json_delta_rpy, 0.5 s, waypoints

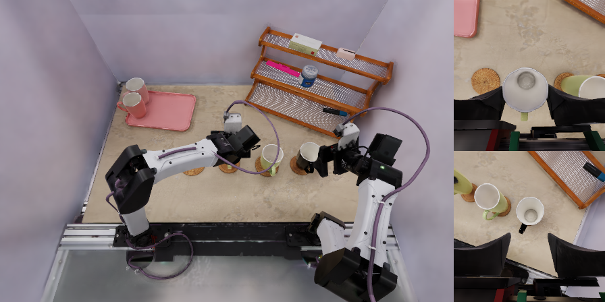R 226 -336 177, 71 26 -66, 34 -94 -1, 85. L 302 -7 117, 71 0 -70, 2 -100 1, 81. Camera -109 11 851, 48 -1 -88, 0 -100 0

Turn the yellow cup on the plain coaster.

{"right": {"position": {"x": -0.2, "y": 0.1, "z": -0.7}, "rotation": {"roll": -0.2, "pitch": 0.2, "yaw": 0.4}, "grip": 1.00}, "left": {"position": {"x": -2.4, "y": 3.6, "z": -17.8}, "rotation": {"roll": 1.6, "pitch": 0.6, "yaw": 1.1}, "grip": 1.00}}
